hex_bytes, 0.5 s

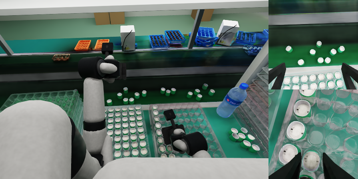R 153 630 318, -16 80 57, 96 0 27, 34. L -107 377 482, 1 66 75, 100 0 -1, 89. Base. Camera 673, -1 71 70, 100 2 0

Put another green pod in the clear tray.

8C38257637F479D804A1A800800800800800800023800800800
